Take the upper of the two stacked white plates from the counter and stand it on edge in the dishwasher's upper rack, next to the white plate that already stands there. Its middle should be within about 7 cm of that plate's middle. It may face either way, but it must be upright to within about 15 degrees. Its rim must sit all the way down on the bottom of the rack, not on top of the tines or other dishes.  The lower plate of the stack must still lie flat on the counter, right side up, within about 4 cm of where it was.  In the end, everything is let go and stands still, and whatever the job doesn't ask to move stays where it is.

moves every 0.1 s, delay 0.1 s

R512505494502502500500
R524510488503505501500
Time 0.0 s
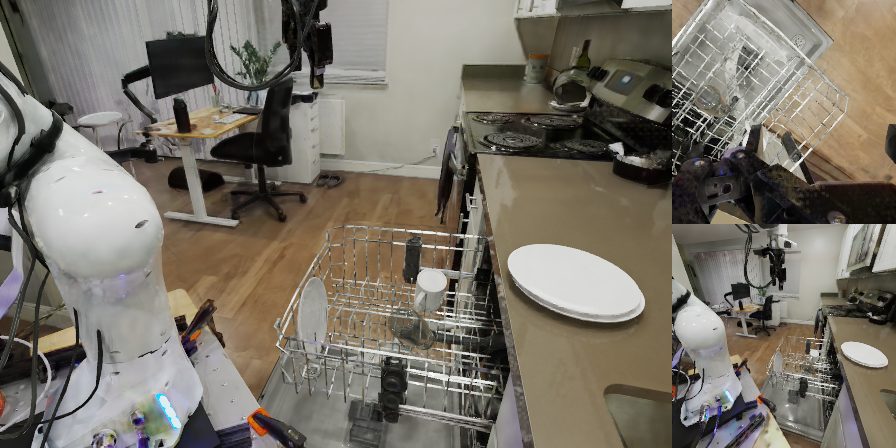C527 R484528433496598521455480587084e403471332

R535515482505507501491
R542519478505508501491
R543520477506508501494
R532516483505506500500
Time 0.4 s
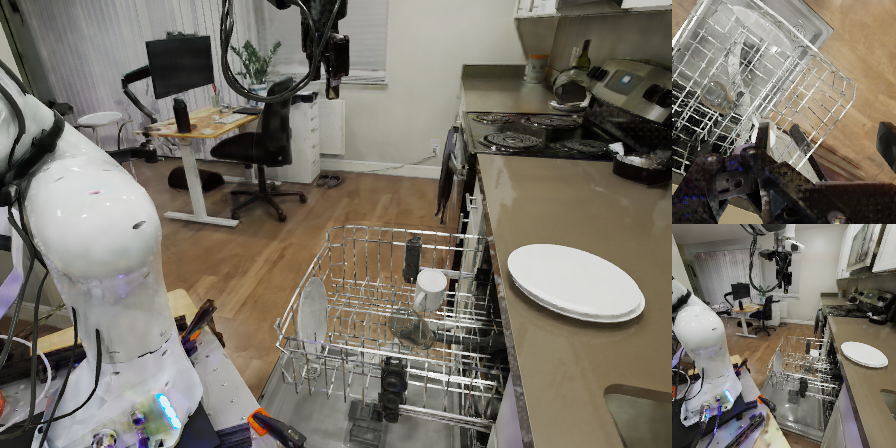C527 R495532427497597525463475589075e405470332

R531515484505506500495
R532515484506506500495
R536516481507507501495
R529514484506505501500
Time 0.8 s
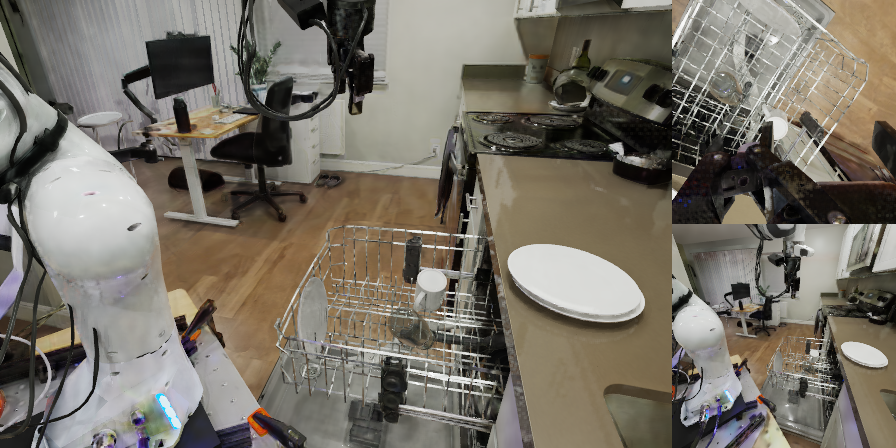C527 R504536422499596529469472591069e407469333

R531515484506506501495
R533515485506506500495
R537517482506507500500
R530514485505506501500
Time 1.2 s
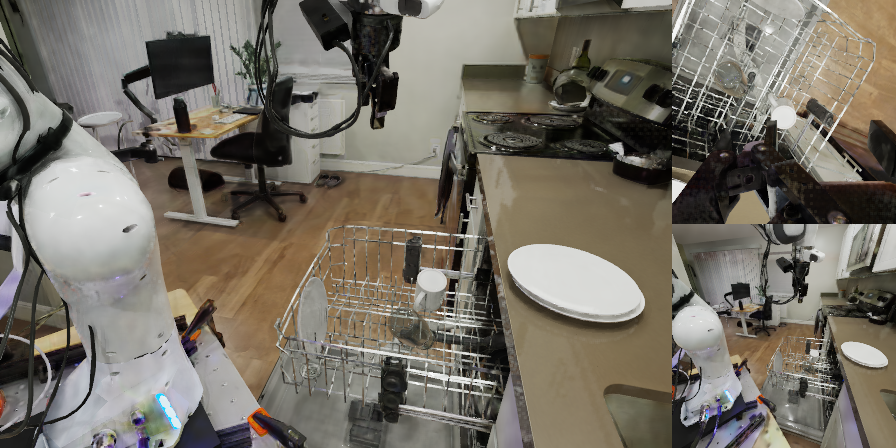C527 R514541417501594534476467591064e410468335

R532514484506506501494
R534514484506506501494
R539516482507507500500
R532513485505506500500
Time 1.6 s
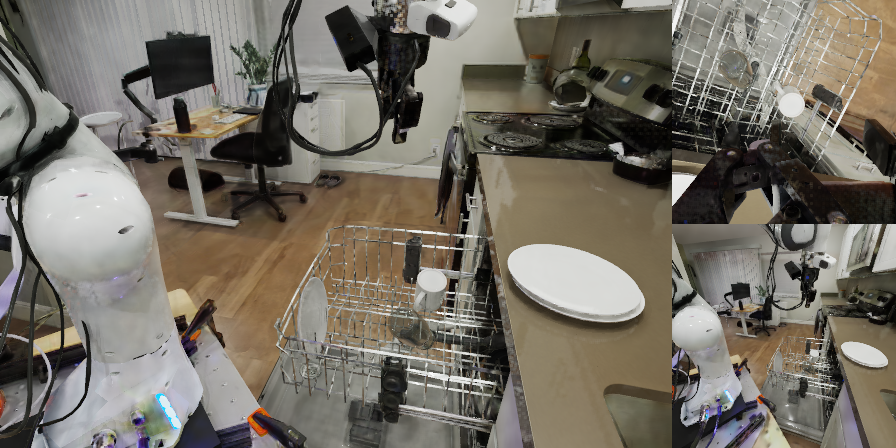C527 R524545411502592538483463591058e414467337

R533514485505506500495
R535513485505506500495
R540514482506507500500
R535510485505506500500
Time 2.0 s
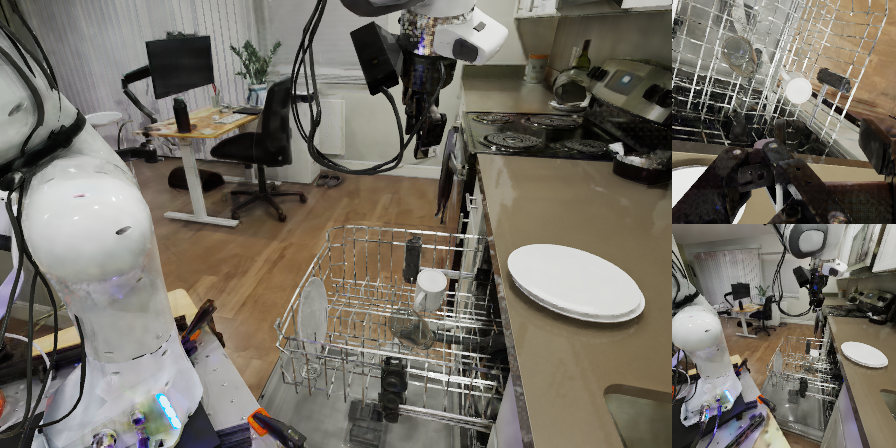C527 R533550406504591542489458590053e419466339

R537511485505506501495
R539511485506506501495
R544513483506507500500
R537511485505506500500
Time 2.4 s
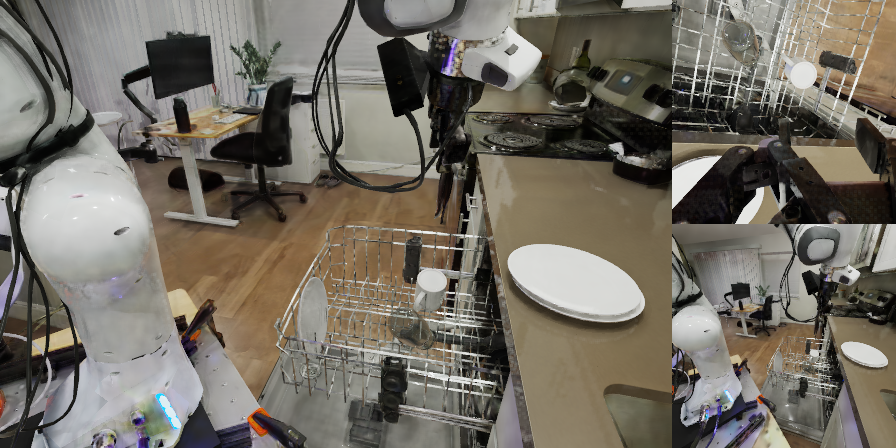C527 R542554401507588547497454589048e426466341

R539512484505506500494
R541512484505506500494
R545513481505507500500
R538511484504506500500
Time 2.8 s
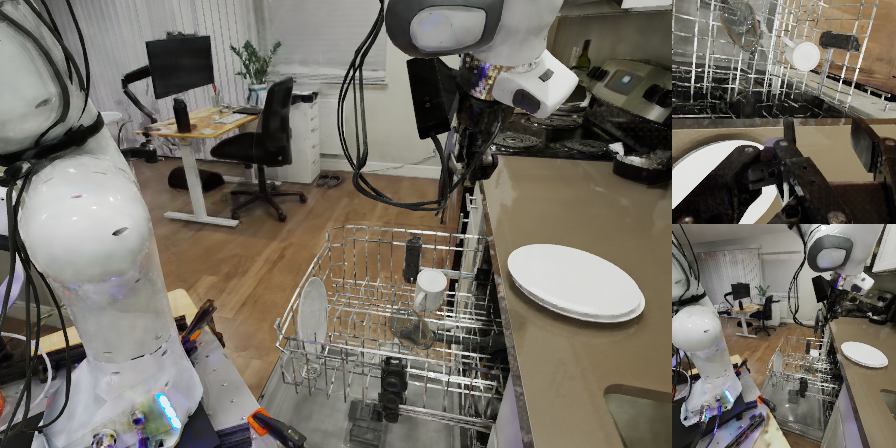C527 R552558396509586550503449586041e433466344

R540512484504506500495
R542512484505506500495
R546514481506507500500
R539511484504506499500
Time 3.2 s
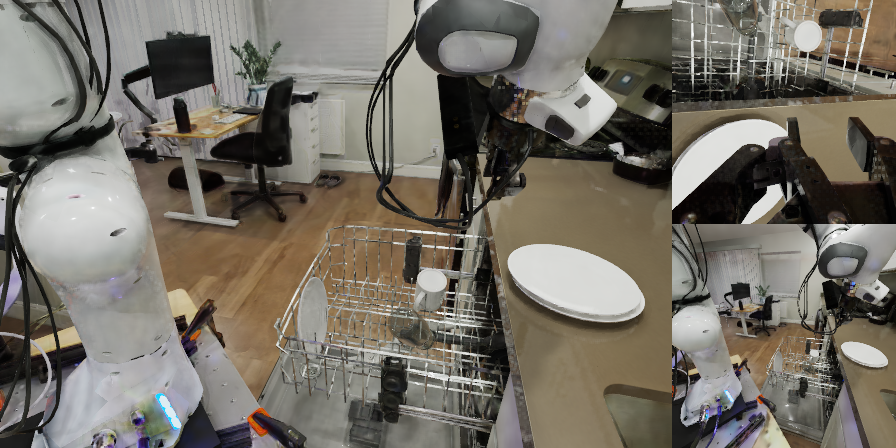C527 R562562391512584553510445583036e441467348

R539513483504506500495
R541513484505506500495
R545513481505507500500
R537511484504505500500
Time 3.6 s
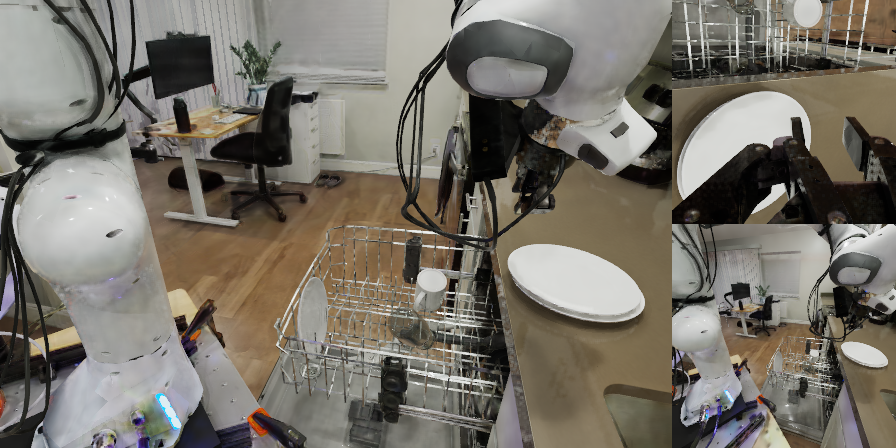C527 R572567386517581556517442580031e450469351

R536512484504504501495
R534510487505504501495
R534509487505504500500
R531508487505503500500
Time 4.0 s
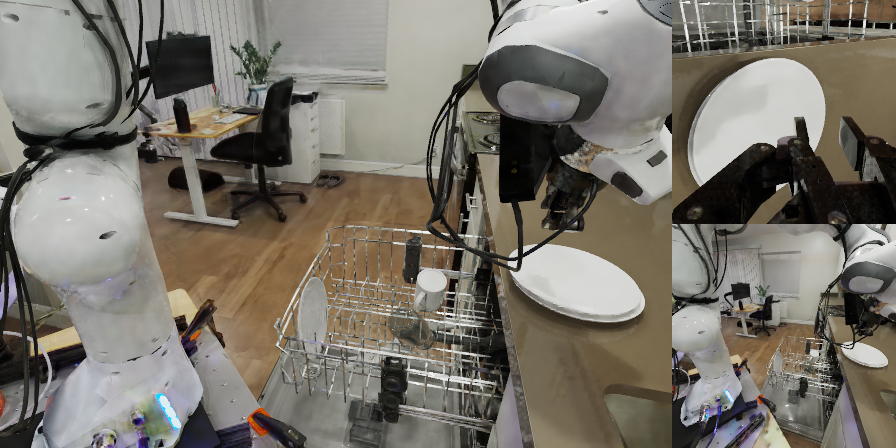C527 R581571381520580557522440577026e458472354

R526506489504503500500
R519503493503501500500
R516501495503501500500
R514499497503500500500
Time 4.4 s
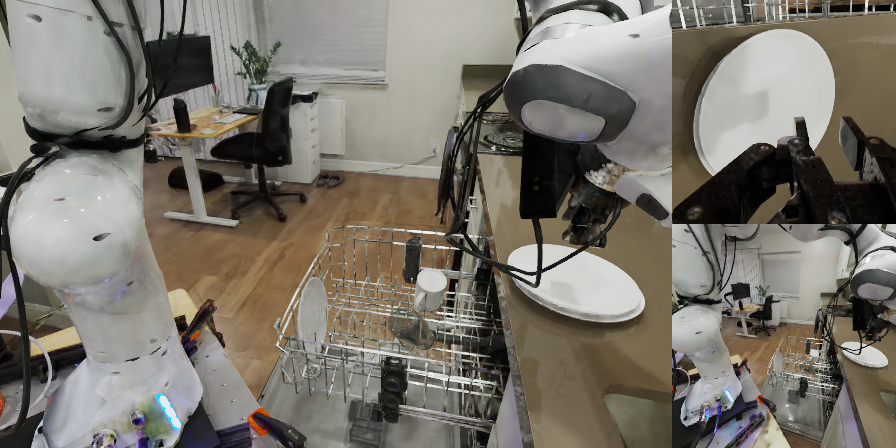C527 R587574379521579558525439575026e464475355

R513499496503500500500
R512500495503500500500
R512500495503501500500
R512501495503501500500
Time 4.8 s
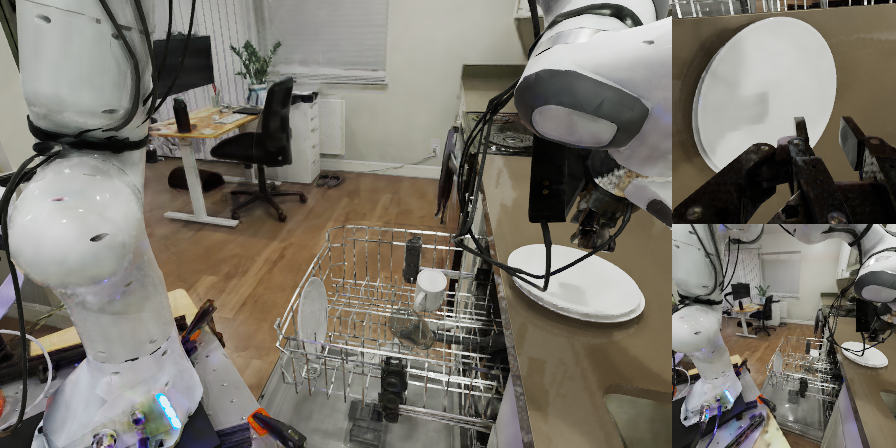C527 R590574377522578558526438574026e466476356

R511500496503500500500
R509499498503499500500
R507498499
R505497499
